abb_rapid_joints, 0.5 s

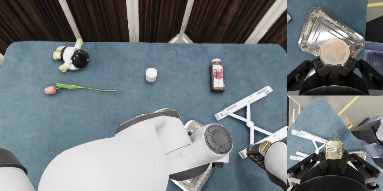R joints -19 -19 -5 -160 -3 141 60, 338 -403 180, 1 0 -100, -80 61 -1, 51. L joints -29 22 -21 -131 16 149 -16, 329 -156 65, -1 2 -100, -100 3 1, 78. Camera 236 2 843, 38 3 -93, 10 -99 1
T_ROB_R: MoveAbsJ [-19.4,-19.5,-5.4,-159.7,-2.8,140.6,59.9], vmax, fine, tool0;
T_ROB_R: g_MoveTo 50.7;
T_ROB_L: MoveAbsJ [-28.6,21.7,-21.2,-131.4,16.1,149.3,-15.5], vmax, fine, tool0;
T_ROB_L: g_MoveTo 77.9;

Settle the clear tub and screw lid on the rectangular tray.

T_ROB_R: g_MoveTo 10.6;
T_ROB_L: MoveAbsJ [-30.3,26.0,-19.6,-128.5,17.7,151.5,-17.1], vmax, fine, tool0;
T_ROB_L: g_MoveTo 37.9;
